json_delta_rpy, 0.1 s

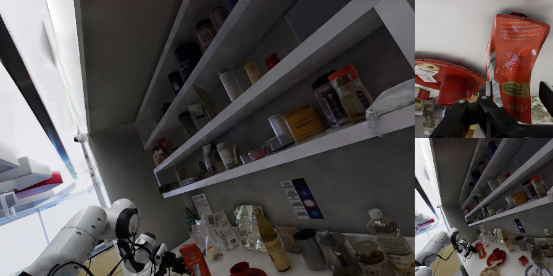R 517 467 93, 55 -52 -66, 60 79 -12, 58. Camera 189 -666 543, 55 82 13, 79 -46 -41

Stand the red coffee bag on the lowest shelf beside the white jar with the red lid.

{"arm": {"position": {"x": -0.3, "y": 0.0, "z": 0.4}, "grip": 0.19}}
